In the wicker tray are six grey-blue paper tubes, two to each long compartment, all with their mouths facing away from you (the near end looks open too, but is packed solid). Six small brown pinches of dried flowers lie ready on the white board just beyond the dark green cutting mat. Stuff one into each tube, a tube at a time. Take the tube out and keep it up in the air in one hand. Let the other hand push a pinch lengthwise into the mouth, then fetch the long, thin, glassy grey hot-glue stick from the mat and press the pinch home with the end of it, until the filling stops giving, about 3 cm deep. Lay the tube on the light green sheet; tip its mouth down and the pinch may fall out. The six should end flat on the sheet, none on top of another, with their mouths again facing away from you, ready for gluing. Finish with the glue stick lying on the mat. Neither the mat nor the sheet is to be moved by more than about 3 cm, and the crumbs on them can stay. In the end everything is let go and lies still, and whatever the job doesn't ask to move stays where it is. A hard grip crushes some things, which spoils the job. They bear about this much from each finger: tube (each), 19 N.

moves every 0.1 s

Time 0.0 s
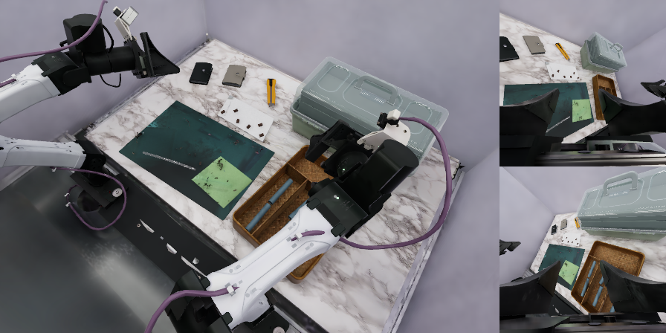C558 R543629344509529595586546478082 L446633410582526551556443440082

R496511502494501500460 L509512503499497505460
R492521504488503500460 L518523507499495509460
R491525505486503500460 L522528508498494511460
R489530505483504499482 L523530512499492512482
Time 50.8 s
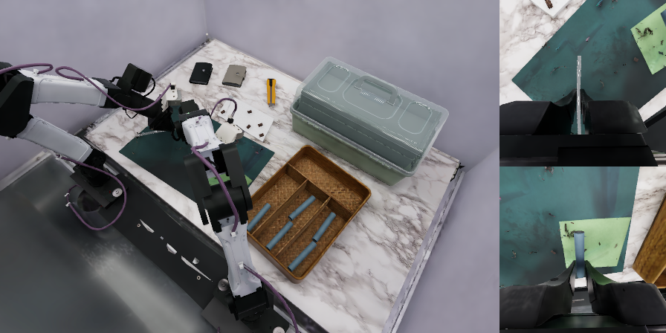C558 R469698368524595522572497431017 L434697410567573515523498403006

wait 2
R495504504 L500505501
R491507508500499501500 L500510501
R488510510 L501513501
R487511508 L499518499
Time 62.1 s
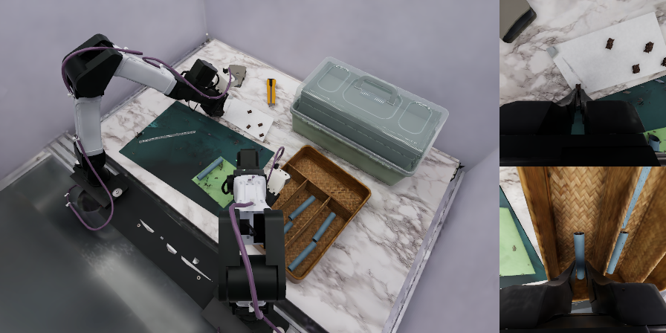C558 R505702331529594518576488437016 L473705435553575539559500419004

R500460499 L502467501507510508500
R500458494501498501500 L503461502510514509500
R500459489500496501500 L502458499512517511500
R500455490504491502500 L501456497514521514500
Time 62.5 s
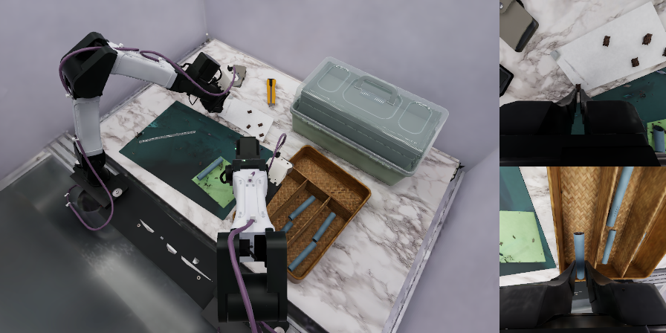C558 R505690332529593523578491438016 L473700435549578538549510414004

R499450496511486503500 L500454496515522515500
R500456502514482504500 L497454494515523516500
R503463508515480504500 L494455493515522517500
R506473520516479504500 L492457491515523517500
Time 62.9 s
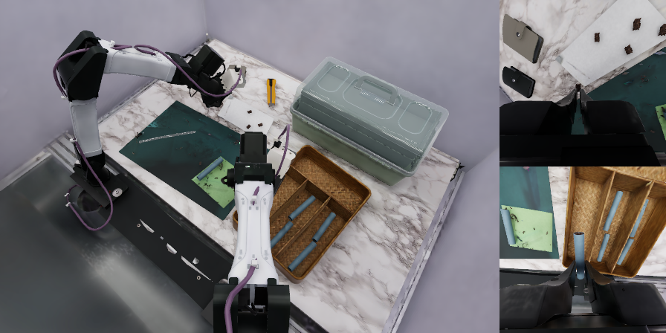C558 R506677332523589538585500448016 L472691434545581537529526408004

R507479531518478505500 L491457490515522517500
R508483544521477505500 L491457490515523517500
R509485551523476505500 L491456491515522517500
R509487556524475504500 L491456491515522517500
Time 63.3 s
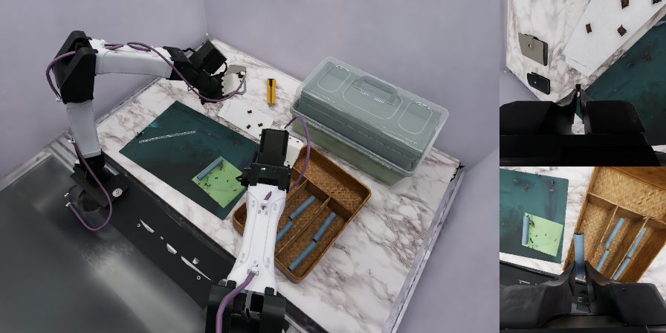C558 R511674341513583554592510463016 L470684431539584538504539408004

R508490557524474504500 L490456491515522517500
R508490558525474504500 L489456490515522517500
R508487558527474504500 L488456490514522517500
R506485558528474504500 L489456490514522517500
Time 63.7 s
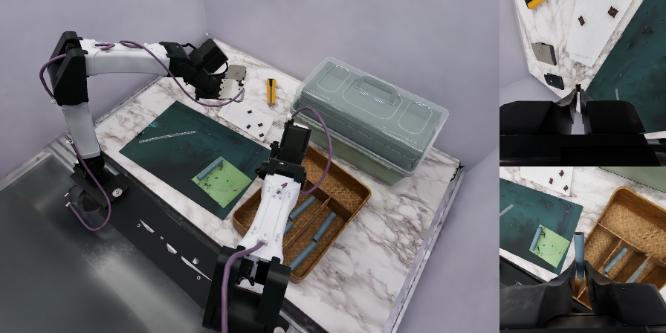C558 R516675354498574567597519482016 L469677428533586540480548414004

R503482558529474504500 L489456490514522517500
R498479557530474504500 L491458489515522517500
R495476557531474503500 L491459488515522517500
R491474555532474503500 L493461488515522517500
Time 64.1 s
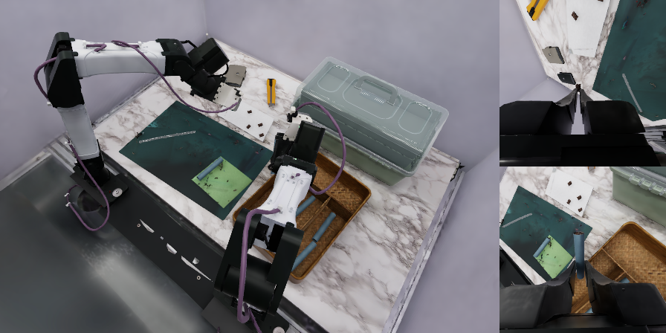C558 R517677367481560577597526504016 L467670424528586543455551427004

R488474552532474503500 L495461489514522517500
R483475549532475503500 L497462489515522517500
R479475546531475502500 L498463489515522517500
R473476543531475502500 L499466487515521518500
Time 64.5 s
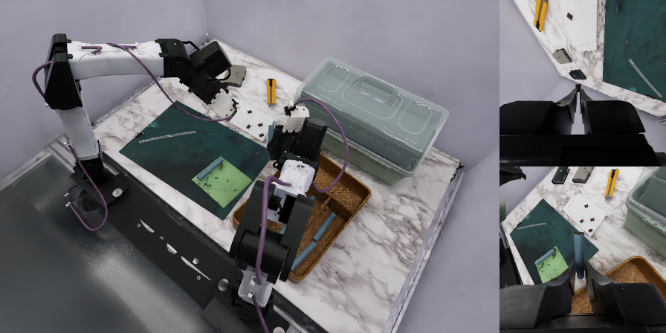C558 R514678380464543583593527526016 L468664421524585547434550444004

R468476541531475502500 L501467487514521518500
R460477539532474502500 L503467487515521518500
R456478536531474503500 L505471487515521518500
R455478534531475504500 L507477487515521520500
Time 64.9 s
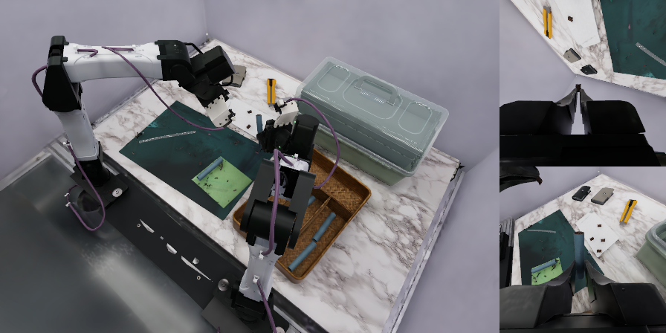C558 R505679391447524581585522548016 L471658416522582553418545464004

R456477532530475504500 L509481487514521520500
R456477530530476504500 L512483487514520521500
R457478527529476503500 L513487487514519521500
R467478517523481502500 L508490491511515517500
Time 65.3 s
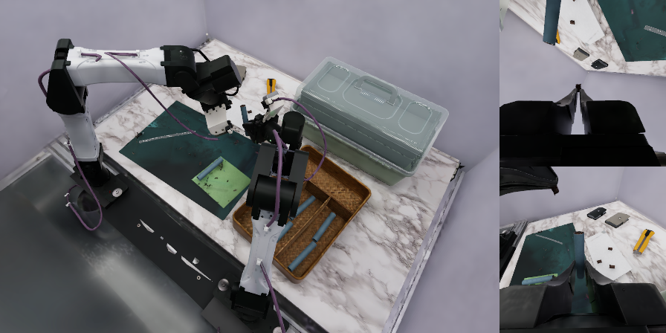C558 R494679402432505573573513567017 L476655411521579558408535485004

R471480512521483502500 L506490492510513516500
R475481508518485502500 L504489494510512514500
R477484509517486501500 L506488494510511513500
R477490506514487501500 L506490493509511512500
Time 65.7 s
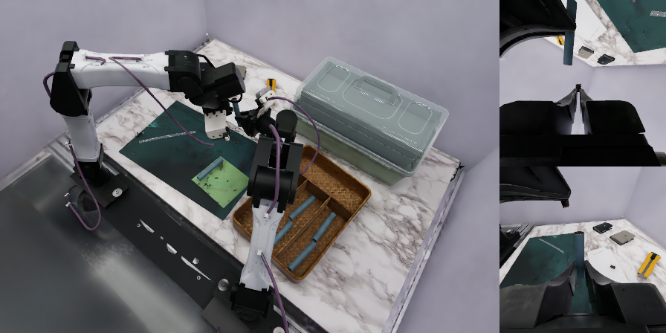C558 R488677408425493566566503575017 L479654409520577561404527497004

R482492500510489501500 L503492496507508510500
R489491497507492500500 L501496498505505508500
R494492495505494500500 L500499499504503506500
R496492496503496499500 L500502499503502505500
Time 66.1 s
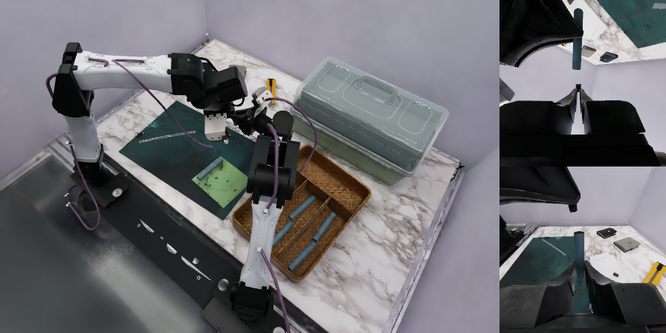C558 R485676408421490561561500579017 L480654408519576562403522502004

R496493497503496500500 L500504499503502504500
R497495497502497500500 L500505498503502504500
R497495497502497500500 L501508498503502504500
R498498498 L499509498503502504500
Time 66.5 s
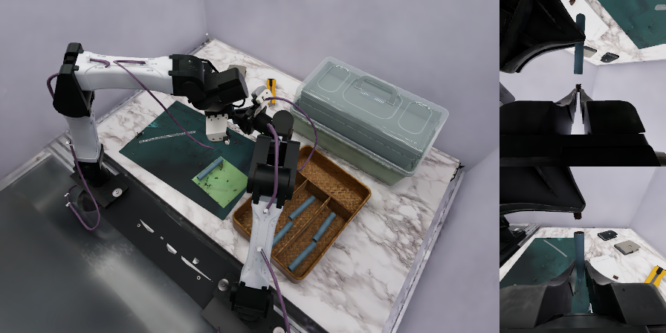C558 R484675408420488559559498580017 L481655408520576562403523502004

R498500498 L498508498503502505500
L497506499503501505500
L498503499503501504500
R500502500 L498502499502501504500
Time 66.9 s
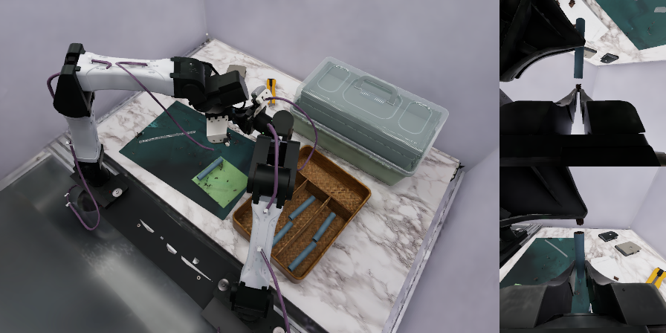C558 R484674407419488558558498581017 L481656408519576563403523503004

R500502501 L498502499502501504500
R500502500 L497502499502501504500
R500502501 L497502500502501504500
R500502500 L496501500501501504500
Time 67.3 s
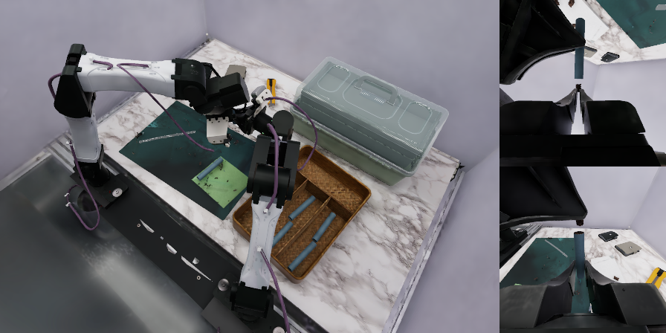C558 R484674407419488558558498581017 L481656408519575564402522504004

R500502501 L496502500500501503500
L497502500
L498502500
hold
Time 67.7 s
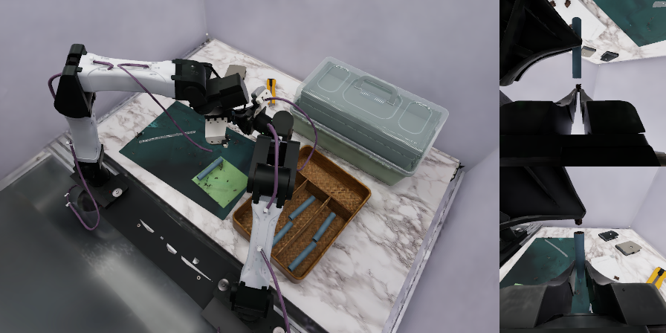C558 R484675407419488558558498581017 L480656408517575564402519505004

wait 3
L502501499
L504502498
L504505498
L505507498
L505508497
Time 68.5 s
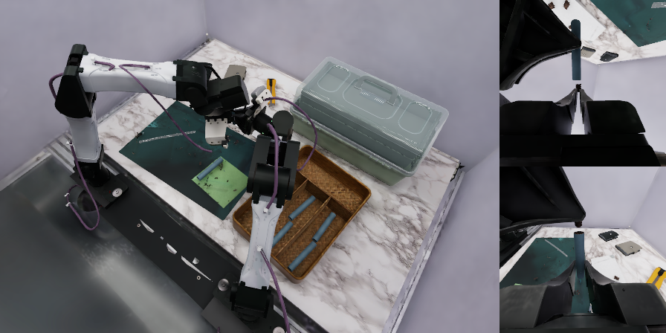C558 R484675407419488558558498581017 L480657408517575564402518505004

L505508497
L506508497
L506508498
L507507498500499497500
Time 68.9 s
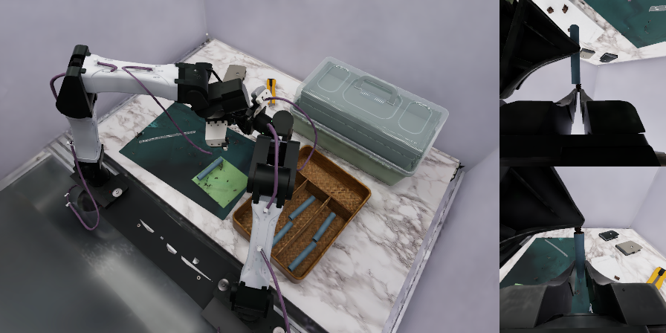C558 R484675407419488558558498581017 L480659407516575564402517505004

L506507498
L506505498500499497500
L506503498500499497500
L505502498
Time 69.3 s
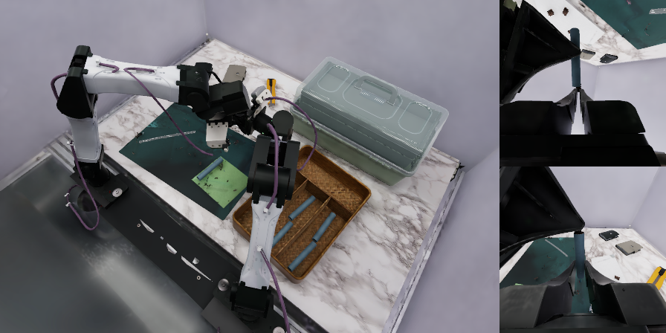C558 R484675407419488558558499581017 L481661407516575564402517505004

L505502499
L504501499500499497500
L503500499
L502499500
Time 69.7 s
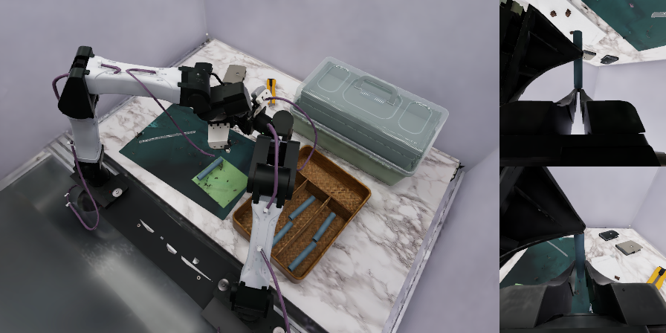C558 R484675407419488558558499581017 L482661407517575564402518505004

hold
hold
hold
hold
L498496501500500501524
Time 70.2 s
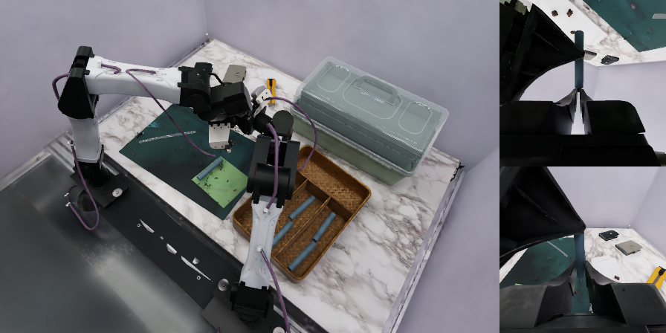C558 R484675407419488558559499581017 L482661407518575564402519504006

L497492501500500501524
L496485502500500501520
L495478502
L495471503
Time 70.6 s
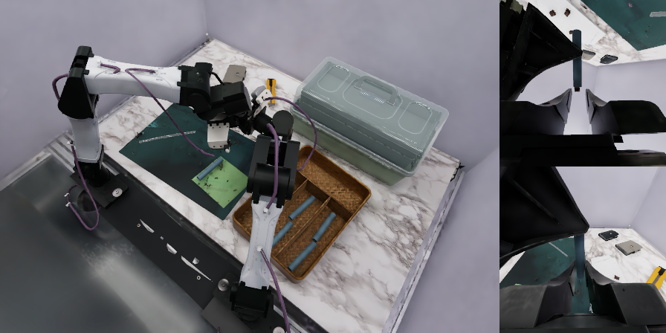C558 R484675407419488558559499581017 L481660407516575564402518504028

L495466504
L483469508497496495500
L471471511493492492500
L465482510488487488500
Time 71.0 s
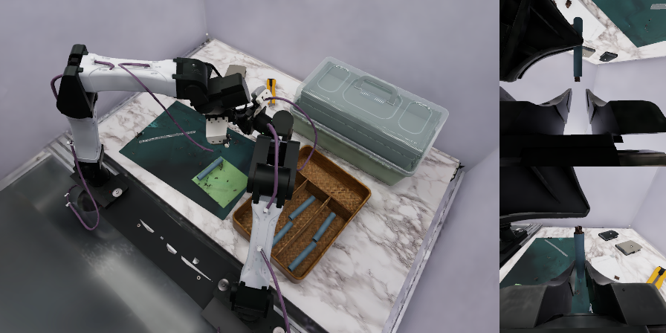C558 R484675407419488558559499581017 L479655408517576563402521501028

L462491509485484485500
L464504505483483484500
L468514501481483483500
L472516500481482481500
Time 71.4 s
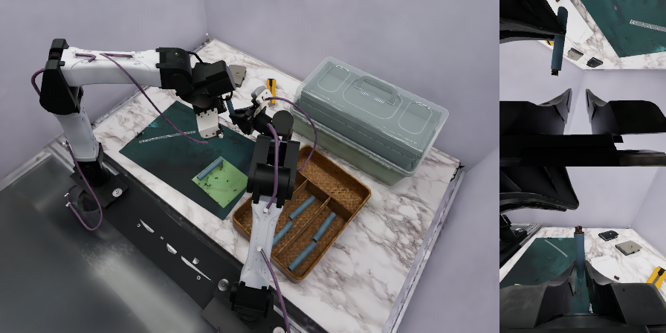C558 R484675407419488558559498581017 L469657410515582555406530482028

L476513500481481479500
L478510499481481477500
L480509499481481477500
L480510499481481477500
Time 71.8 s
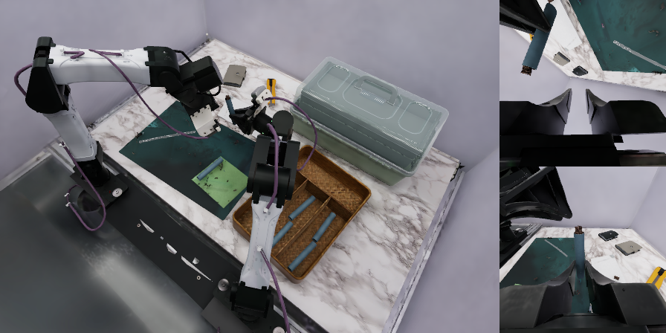C558 R484675407419488558559498581017 L460663411518587546417538459028

L481510499482482477500
L482511498482482477500
L483511498482482477500
L486511498482482476500
